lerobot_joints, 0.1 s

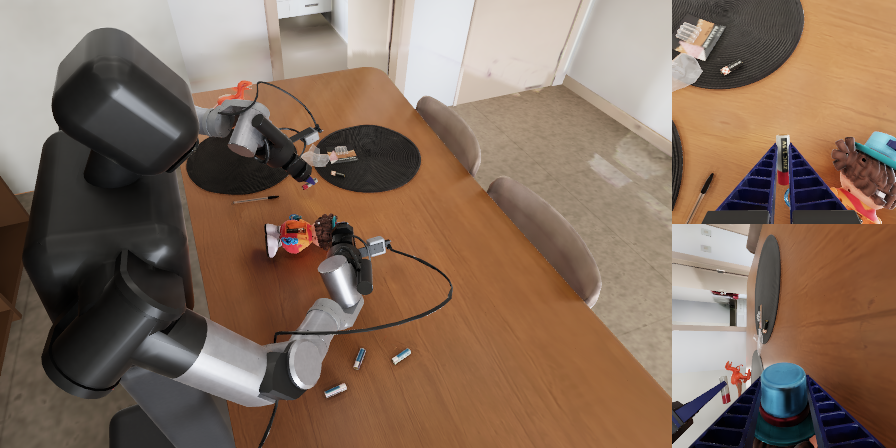R joints -46 -15 49 -65 -99 20 -78, 455 170 69, 44 83 -34, 1 -38 -92, 46. L joints -14 66 -13 -127 37 77 29, 416 333 135, 59 11 -80, 24 -97 5, 13. Camera 147 -581 931, 24 65 -72, 93 -36 -1
{"right_j1.pos": -45.6, "right_j2.pos": -14.9, "right_j3.pos": 48.7, "right_j4.pos": -64.8, "right_j5.pos": -98.7, "right_j6.pos": 19.8, "right_j7.pos": -77.6, "right_grip.pos": 44, "left_j1.pos": -14.3, "left_j2.pos": 66.3, "left_j3.pos": -13.5, "left_j4.pos": -127.1, "left_j5.pos": 36.9, "left_j6.pos": 77.5, "left_j7.pos": 29.2, "left_grip.pos": 13}

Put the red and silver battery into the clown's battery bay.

{"right_j1.pos": -45.6, "right_j2.pos": -14.9, "right_j3.pos": 48.7, "right_j4.pos": -64.8, "right_j5.pos": -98.7, "right_j6.pos": 19.8, "right_j7.pos": -77.6, "right_grip.pos": 36, "left_j1.pos": -11.1, "left_j2.pos": 68.0, "left_j3.pos": -13.0, "left_j4.pos": -131.5, "left_j5.pos": 36.5, "left_j6.pos": 75.2, "left_j7.pos": 31.1, "left_grip.pos": 0}
